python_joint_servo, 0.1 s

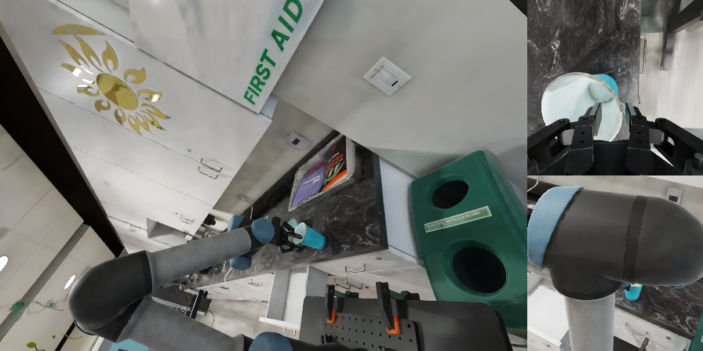R joints -166 -82 134 -149 -92 104, 387 225 322, 13 0 -99, -99 0 -13, 29. Camera 59 -550 767, 57 79 -22, 24 -42 -88
arm.servo_j([-2.902, -1.438, 2.339, -2.594, -1.600, 1.810])
arm.gripper.move(0.029)

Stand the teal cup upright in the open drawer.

arm.servo_j([-2.903, -1.396, 2.355, -2.649, -1.600, 1.809])
arm.gripper.move(0.020)
